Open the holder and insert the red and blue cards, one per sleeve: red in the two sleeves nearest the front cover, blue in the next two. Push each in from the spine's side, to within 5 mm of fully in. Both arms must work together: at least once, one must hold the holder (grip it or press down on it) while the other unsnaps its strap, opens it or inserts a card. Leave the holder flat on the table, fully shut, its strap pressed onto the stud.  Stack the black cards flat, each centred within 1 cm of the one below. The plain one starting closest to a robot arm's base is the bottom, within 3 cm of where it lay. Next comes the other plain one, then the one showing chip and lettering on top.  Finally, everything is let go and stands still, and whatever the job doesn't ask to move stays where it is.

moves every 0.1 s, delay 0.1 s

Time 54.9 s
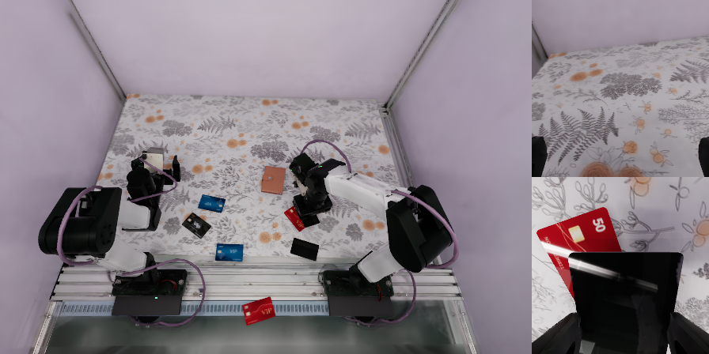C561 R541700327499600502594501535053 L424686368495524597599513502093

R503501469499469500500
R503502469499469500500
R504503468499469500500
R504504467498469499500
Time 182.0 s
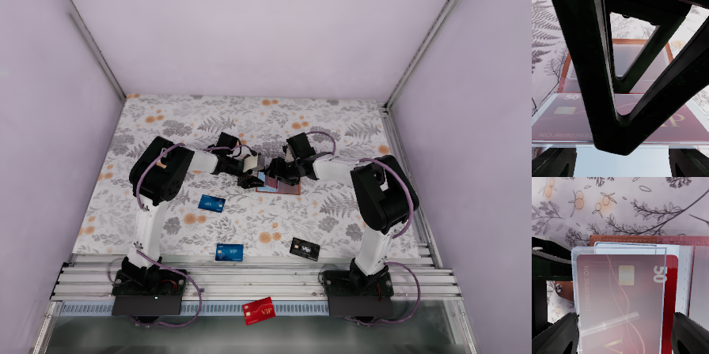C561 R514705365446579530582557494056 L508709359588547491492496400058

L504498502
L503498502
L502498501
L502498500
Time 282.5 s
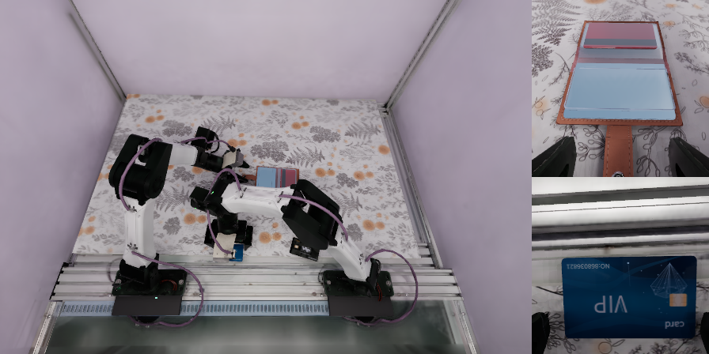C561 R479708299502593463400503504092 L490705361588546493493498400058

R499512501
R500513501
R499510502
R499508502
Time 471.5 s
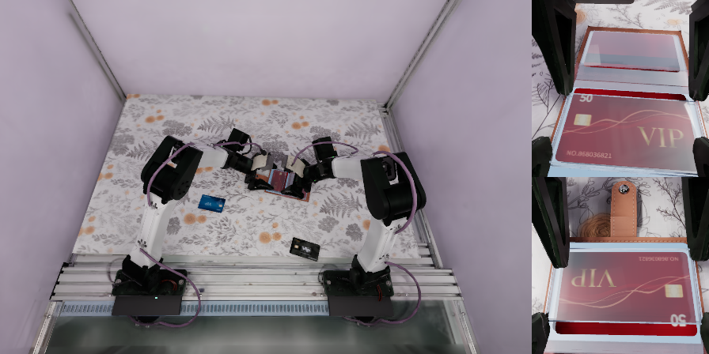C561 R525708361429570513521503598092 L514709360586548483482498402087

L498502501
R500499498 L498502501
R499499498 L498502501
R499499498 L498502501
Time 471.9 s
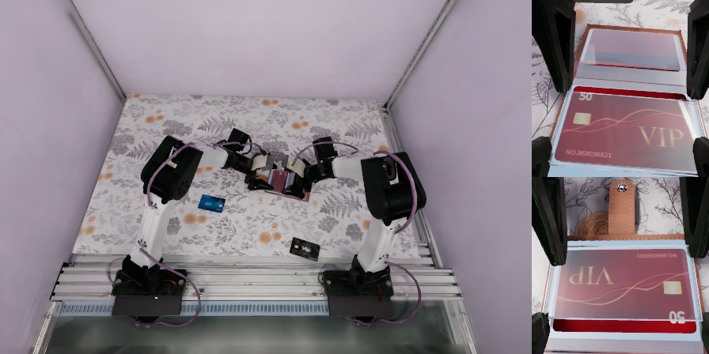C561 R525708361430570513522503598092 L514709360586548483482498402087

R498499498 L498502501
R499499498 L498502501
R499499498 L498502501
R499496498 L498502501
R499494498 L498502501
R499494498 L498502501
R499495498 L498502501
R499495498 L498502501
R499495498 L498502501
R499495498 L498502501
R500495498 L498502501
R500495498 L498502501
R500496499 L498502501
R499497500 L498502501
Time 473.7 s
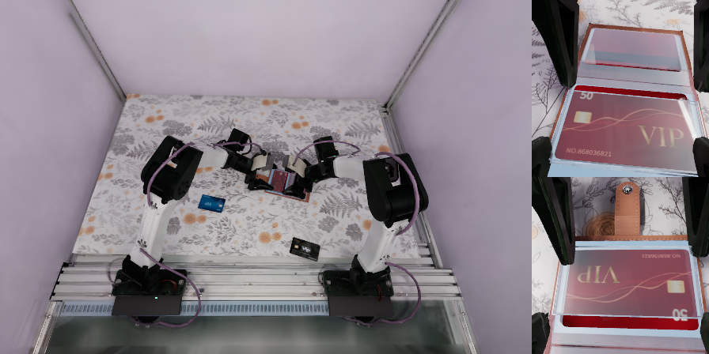C561 R526706360430570513522504597092 L514709360586548483482498402087

R499501502 L498502501
R500501502 L498502501
R500501502 L498502501
R500501502 L498502501
L498502501
L498502501
L498502501
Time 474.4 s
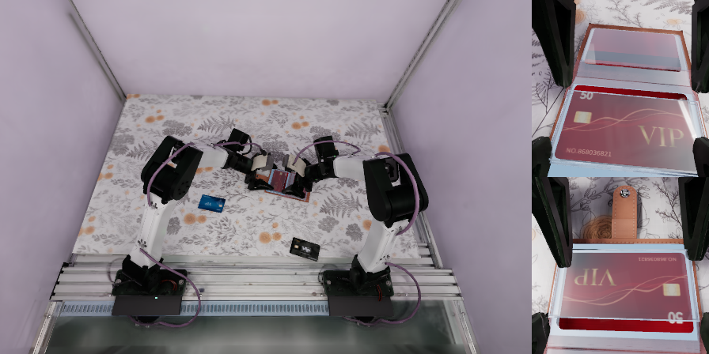C561 R525706360429569514522503598092 L514709360586548483482498402087

R500502499 L498502501
R500502499 L498502501
R500503499499502499500 L498502501
R500505499499503499500 L498502501
R501505499499503499500 L498502501
R501504499499503499500 L498502501
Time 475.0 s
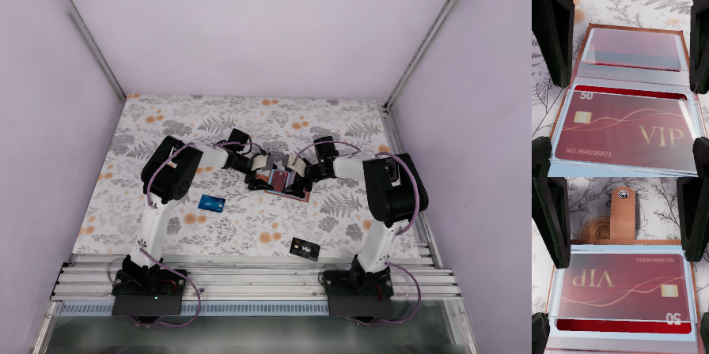C561 R525706360429569514522502598092 L514709360586548483482498402087

R501502500 L498502501
R501502500 L498502501
R501502500 L498502501
R501502500 L498502501
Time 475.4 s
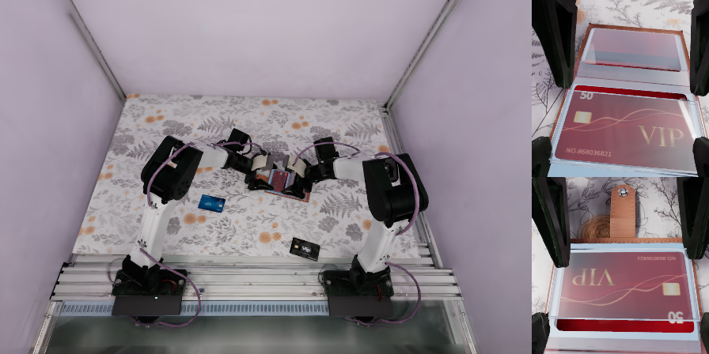C561 R525707360429569515523503597092 L514709360586548483482498402087

L498502501
L498502501
L498502501
L498502501
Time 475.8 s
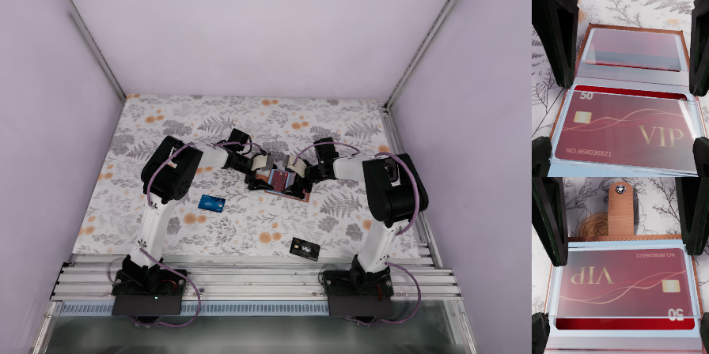C561 R526707360430569515524504597092 L514709360586548483482498402087

L498502501
L498502501
L498502501
L498502501
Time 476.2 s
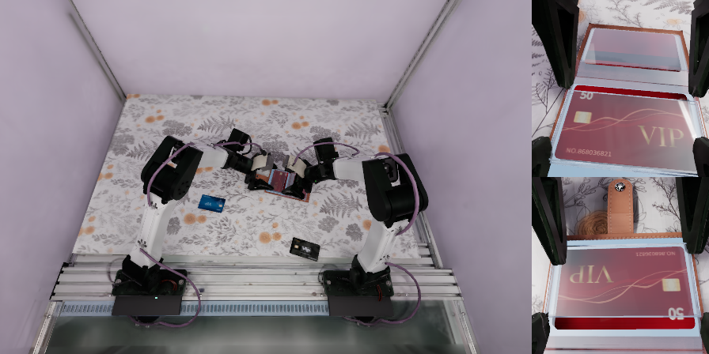C561 R526707360430570515525503597092 L514709360586548483482498402087

L498502501
L498502501
L498502501
R499499499 L498502501
R499499498 L498502501
R499499498 L498502501
L498502501
L498502501
R499499499 L498502501
R499499499 L498502501
R499498499 L498502501
R499498499 L498502501
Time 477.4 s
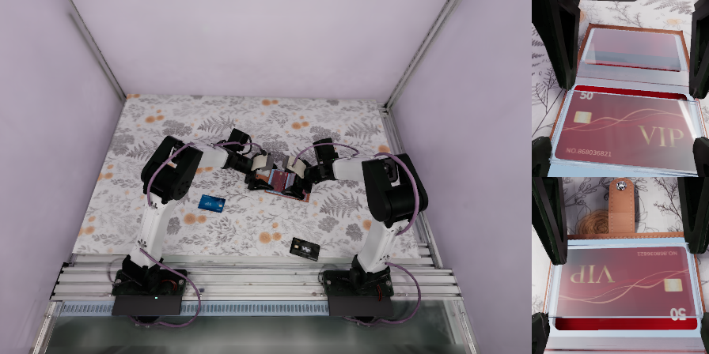C561 R526708360430570516524503597092 L514709360586548483482498402087

R499498499 L498502501
L498502501
L498502501
L498502501
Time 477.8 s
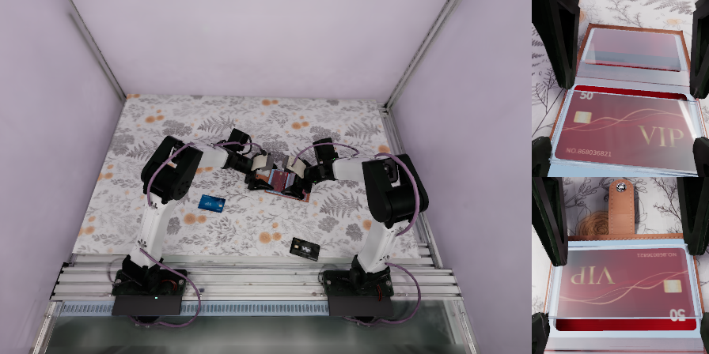C561 R525707360431570516525502597092 L514709360586548483482498402087

L498502501
L498502501
L498502501
L498502501
L498502501
L498502501
R500501499 L498502501
R500501498 L498502501
R500502498 L498502501
R500503498 L498502501
R500504498 L498502501
R499504498 L498502501
R500505498 L498502501
R500506498 L498502501
R500506498 L498502501
R500505498 L498502501
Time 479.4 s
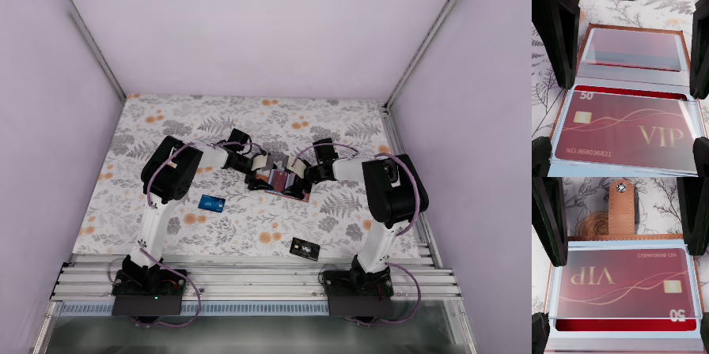C561 R525707360430570516525502597092 L514709360586548483482498402087

R500505498 L498502501
R500505498 L498502501
R500505498 L498502501
R500505498 L498502501
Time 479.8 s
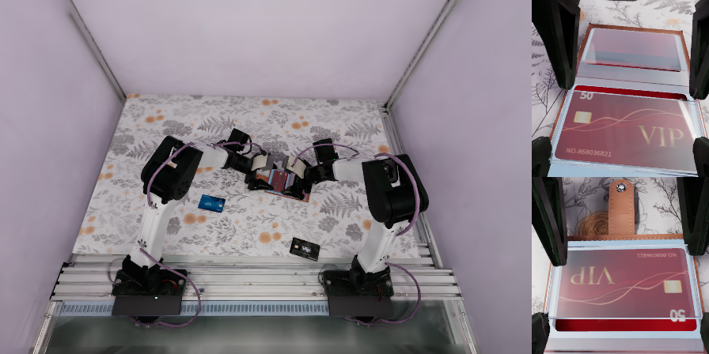C561 R525707360430570517525502597092 L514709360586548483482498402087

R500505498 L498502501
R500504498 L498502501
R500504498 L498502501
R500504498 L498502501
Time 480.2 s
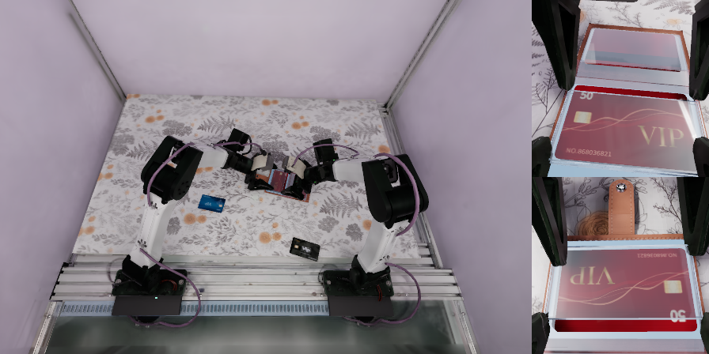C561 R525708360430570517524501597092 L514709360586548483482498402087

R500503498 L498502501
R500503498 L498502501
R500503498 L498502501
R500503498 L498502501
R500503498 L498502501
R501503498 L498502501
R501502498 L498502501
R501502498 L498502501
R501502498 L498502501
R501502498 L498502501
R501502498 L498502501
R501502499 L498502501
L498502501
L498502501
R500501500500500500495 L498502501
R500501500500500499495 L498502501
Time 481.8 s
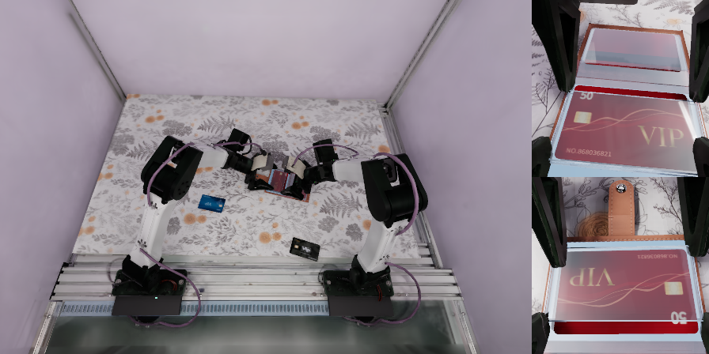C561 R525708360430569517525502597092 L514709360586548483482498402087

R500501500500500499495 L498502501
R500500498500500499495 L498502501
R500500498499500499495 L498502501
R500500498499500499495 L498502501
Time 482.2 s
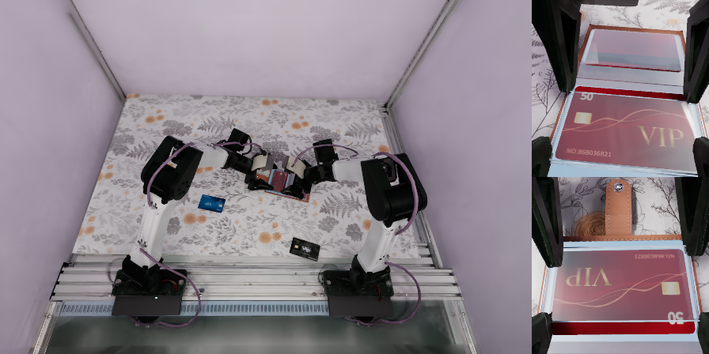C561 R525708361430569517525502597088 L514709360586548483482498402087

R500500498499500499508 L498502501
L498502501
L498502501
L498502501
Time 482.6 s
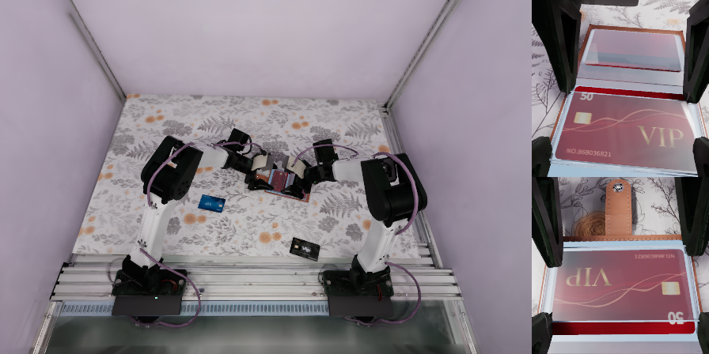C561 R525708361430569517525502597088 L514709360586548483482498402087

L498502501
L498502501
L498502501
L498502501
L498502501
L498502501
L498502501
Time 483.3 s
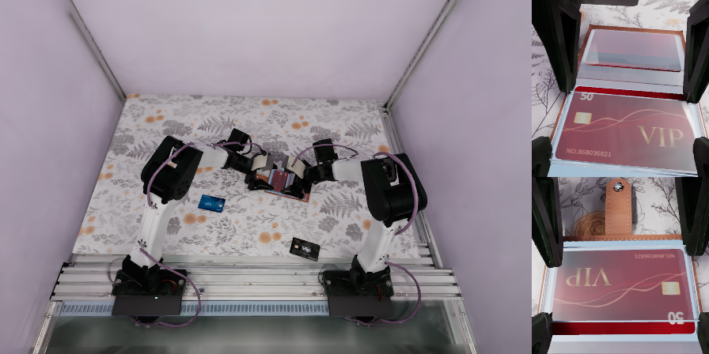C561 R525708361430569517525502597088 L514709360586548483482498402087

L498502501
L498502501
R500500498500500500514 L498502501
L498502501
L498502501
L498502501
L498502501
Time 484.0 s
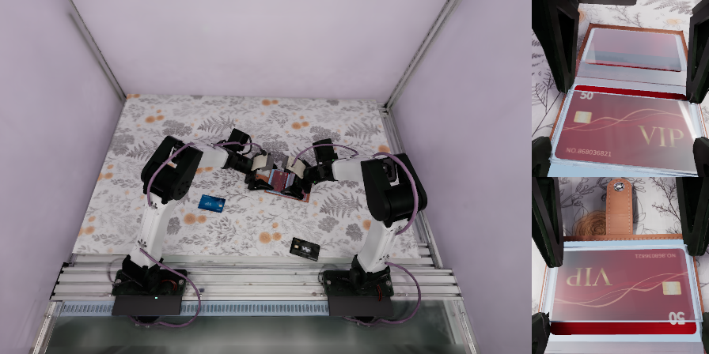C561 R525708361430570517525502597092 L514709360586548483482498402087

L498502502
L498502502
L498502502
L498502502
L498502502
L498502502
L498502502
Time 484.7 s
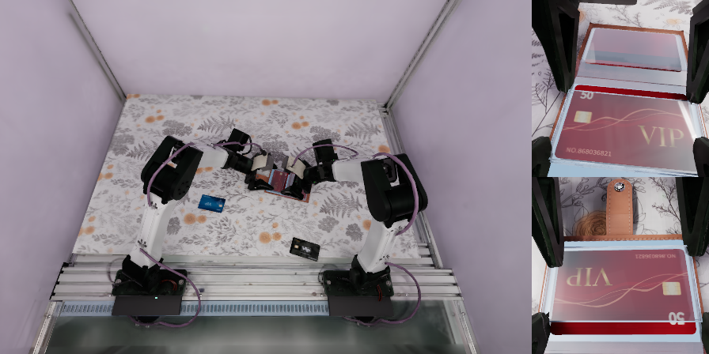C561 R525708361430570517525501597092 L514709360586548483482498402087

L498502502
L498502502
L498502502
L498502502
L498502502
L498502502
L498502502
R501499500 L498502502
R501497500 L498502502
R501495500 L498502502
R501493500 L498502502
R501493500 L498502502
R500494501 L498502502
R500494503 L498502503
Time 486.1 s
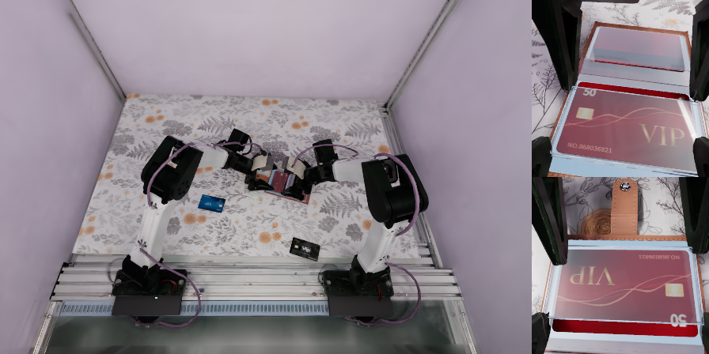C561 R525708359431570516525503597092 L514709359586548482481497402087

R499494505 L498502503
R499494505 L498502503
R499494505 L498502503
R499494505 L498502503
R499494505 L498502503
R499494505 L498502503
R499495505 L498502503
R499495505 L498502503
R499495505 L498502503
R499495505 L498502503
R499495505 L498502503
R499495505 L498502503
R499495505 L498502503
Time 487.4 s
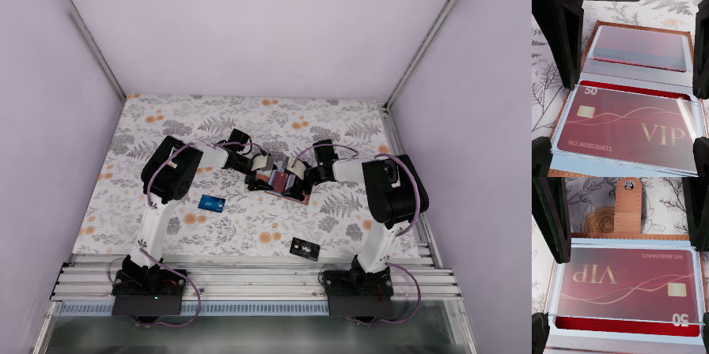C561 R526708359431571515525504597093 L514709359586548482481497402087

R499495505 L498502503
R499496505 L498502503
R499496505 L498502503
R499496505 L498502503
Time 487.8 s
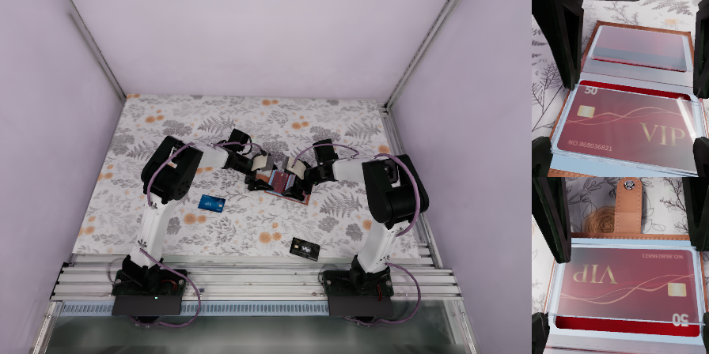C561 R526708359431571515525504597093 L514709359586548482481497402087

R499496505 L498502503
R499496505 L498502503
R499497504 L498502503
R499497504 L498502503
R499497503 L498502503
R499497503 L498502503
R499497503 L498502503
R499498503 L498502503
R499498503 L498502503
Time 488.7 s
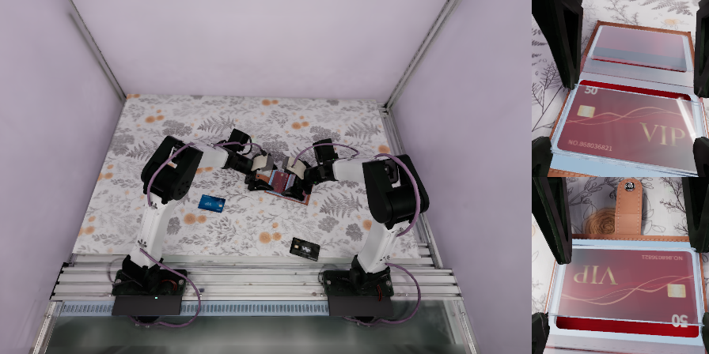C561 R526707359431571515525504597093 L514709359586548482481497402087

R500499503 L498502503
R500499503 L498502503
R500499503 L498502503
R500499503 L498502503
R500500503 L498502503
R501501502 L498502503
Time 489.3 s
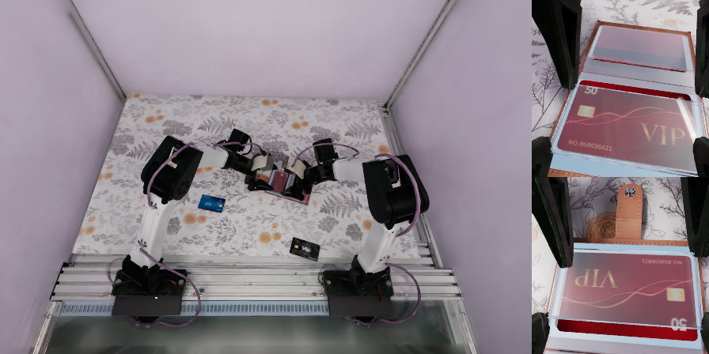C561 R525707359430570515524504597093 L514709359586548482481497402087

R502501502 L498502503
R502502502 L498502503
R502502502 L498502503
R502502501 L498502503
R502496501 L498496503
R502490501 L498490503
R502485501 L498484503
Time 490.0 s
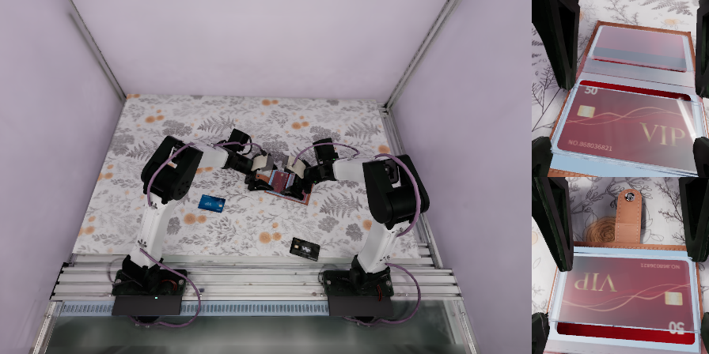C561 R525706359429569515524503597093 L514709359586548482481497402087

R502482500 L498478504
R503490497497500498500 L498478504
R504499494496500498500 L499478504
R504506493495500497500 L499479504501500497500
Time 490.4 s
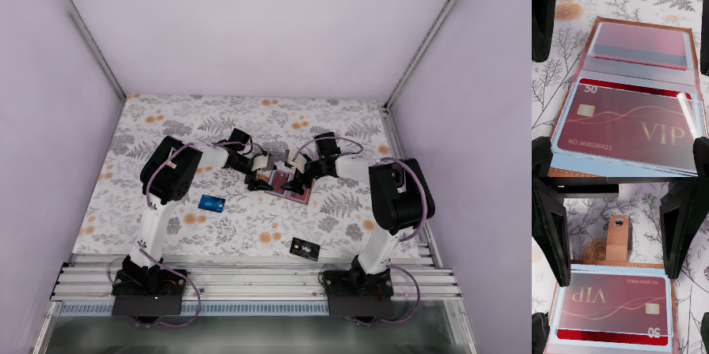C561 R524699361428567518524500597093 L514709359584551483482497402087

R503508492495500497500 L500478504501500496500
R503507493496501498500 L500478504501500496500
R503507494496501498500 L500478504501500496500
R503506495497501498500 L500479504501500496500
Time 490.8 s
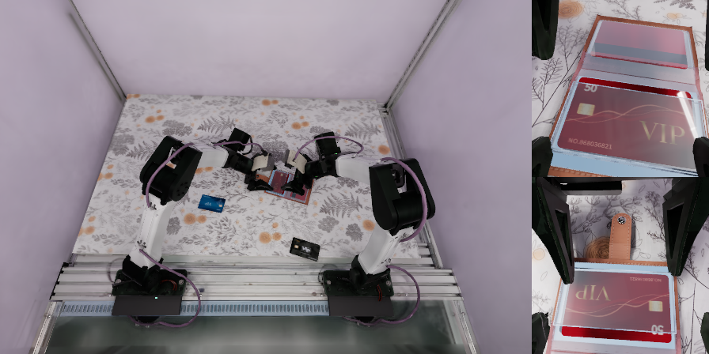C561 R524699361429568517523501597093 L514709359584552483483496402087

R503506496497501498500 L502480503501501495500
R503505497 L504480503501501494500
R502504498 L504481504502501494500
R501504499 L504482505502501494500
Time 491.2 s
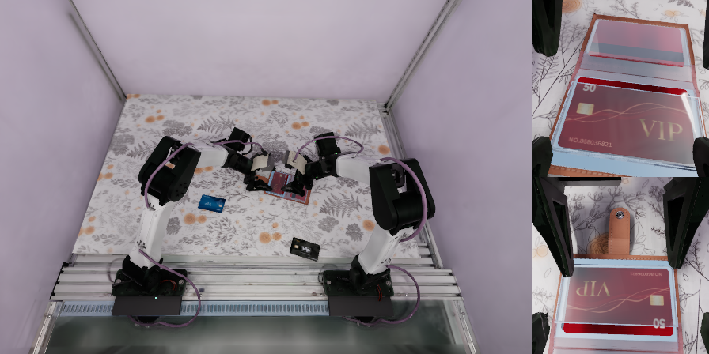C561 R525700360429569515524503597093 L513709359583554483483495402087

R501503499 L504485504502502494500
R501502499 L504489504501501495500
R501502499 L503493504501501496500
R500502499 L502496504
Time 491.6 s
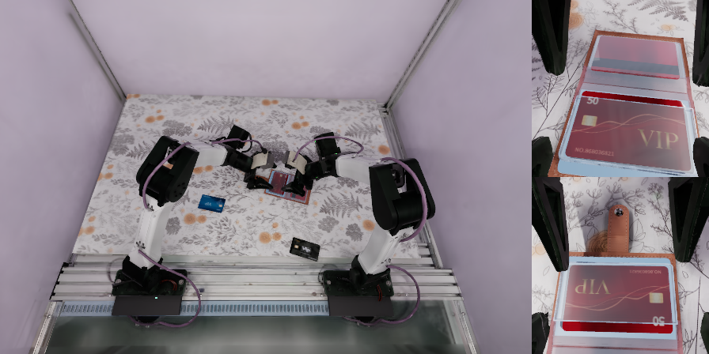C561 R525700360430570516524502597093 L513705359584551483482496402087

R500502499 L502498503
R500502499 L501500502
R500502499 L500502501
R500502499 L500503500
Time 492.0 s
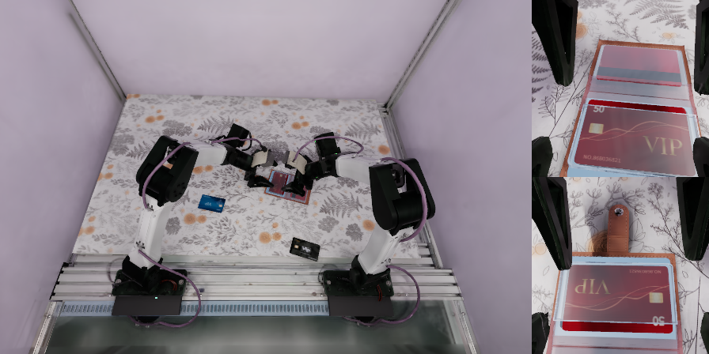C561 R525700360430570516524502597093 L514704360585549483481498402087

R500502499 L500504500
L500504500
L500503500
L500504500
L499504500
L499504499
L499504499
R500505499500500500495 L499507497500502501495
R500509498500501500495 L499510495500505501495
R500513497 L500512492499508501492
R500513497 L499516489499510501492
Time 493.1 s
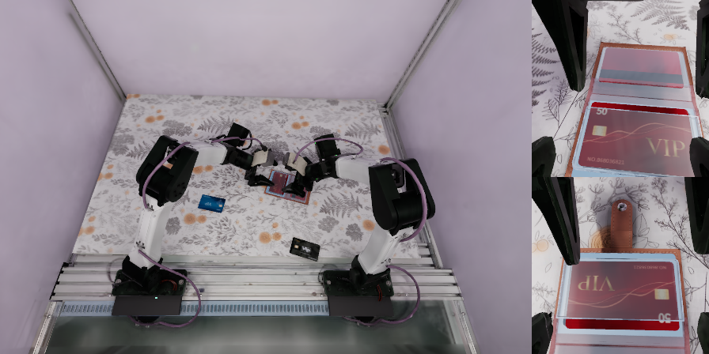C561 R525702359430570515525504597089 L514703360586549483480500402082

R499509500 L497518487497509502492
R498504502 L496517486496506502492
R498501504 L496513488496504502492
R498500503 L497509490497503501493
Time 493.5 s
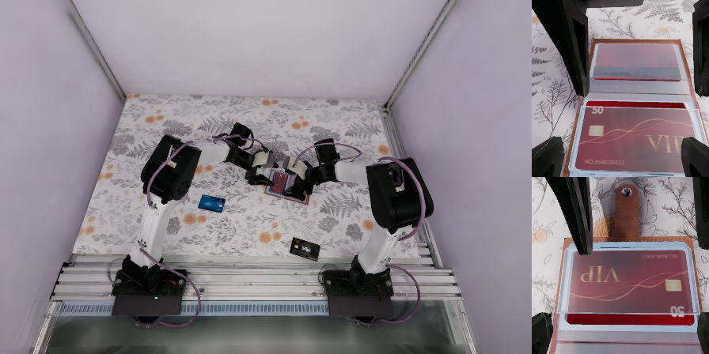C561 R526705358430570515526504597089 L514705360584549478475500403071

R498501502 L498509491497503501500
R498503501 L498511491497503501500
R498504501 L499513492497502501500
R499505500 L499513494
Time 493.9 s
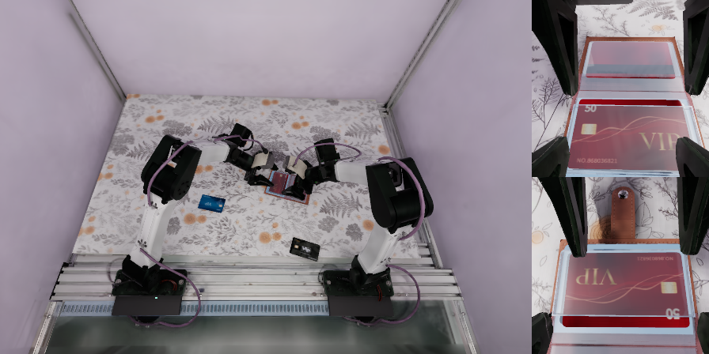C561 R526705358430570516526503597089 L514706359584550476473499404066

R499505500 L500511496
R498503500 L500511496
R498502500 L501512497
L501510497
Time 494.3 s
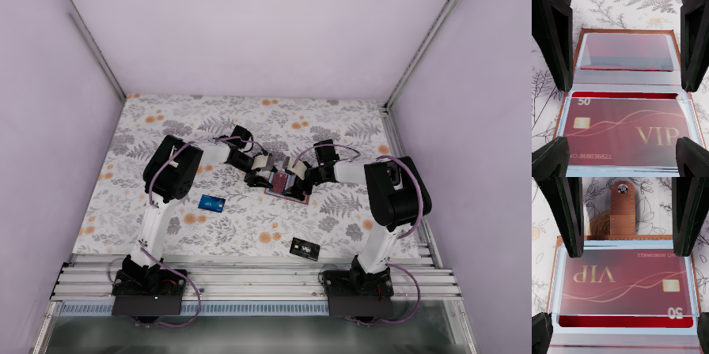C561 R526707358430570516526503597089 L514708358583550476473498404066

L501508497
L500508497
L500508497
L500508497
L500508497
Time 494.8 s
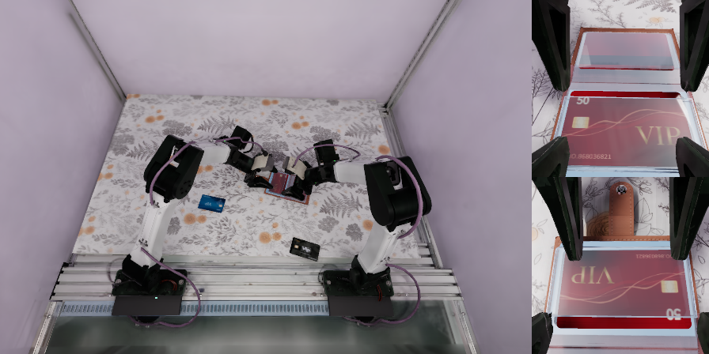C561 R526707359430570516526503597089 L514709358583549475473498404066

L500507497
L500507497
L499507496
L499507496
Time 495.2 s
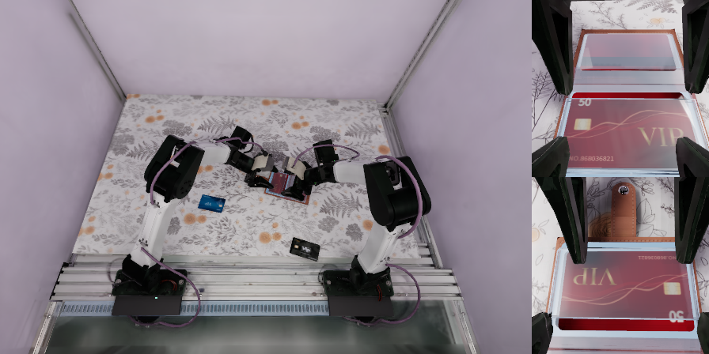C561 R525707358430570516525503597089 L514709359584548475472499404066

L498507497
L497506498
L497506498498499503500
L497506498498499503500
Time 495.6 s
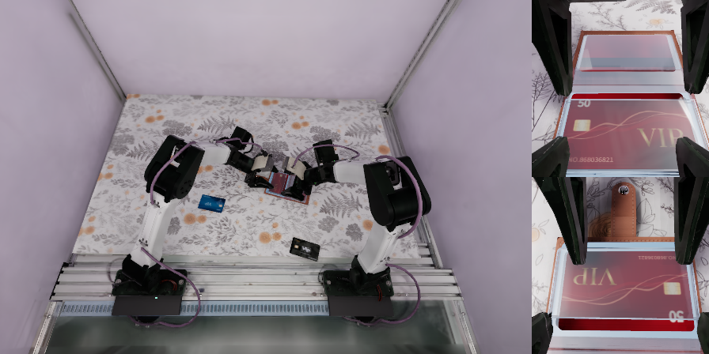C561 R525707358430570516525503597089 L514709358584548475472500404066

L498506498498499502500
L497506498498499502500
L497506498498499502500
L498506498
L498505499
L498505499
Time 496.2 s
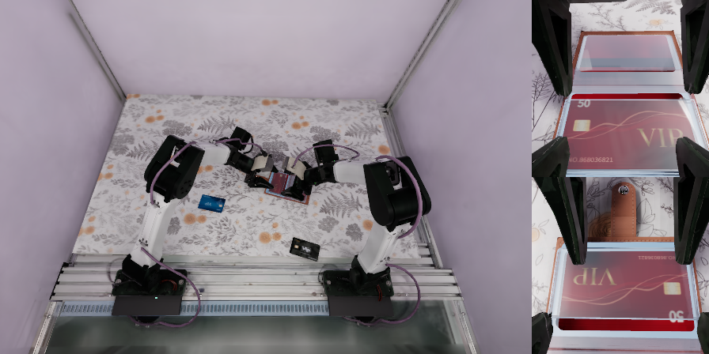C561 R525707358430570516525503597089 L514709358585547475472500404066

L498505499
L498505499
L498505499
L498505499
L498505499
L498505499
L498505499
L498505499
R500501500 L498505499
R500502500 L498505499
R501503500 L498505499
R501504500 L498505499
R500504500 L498505499
R500504501 L498505499
R500505500 L498505499
